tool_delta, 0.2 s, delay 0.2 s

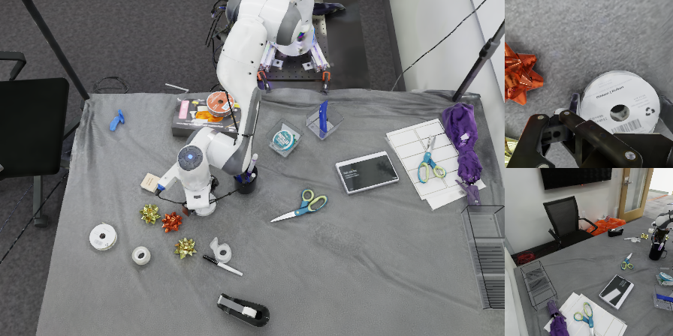R -152 1374 549, 0 100 2, 64 -1 77, 88. Camera 1381, 1 90 45, 100 -1 0

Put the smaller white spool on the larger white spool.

R499499500501499500472
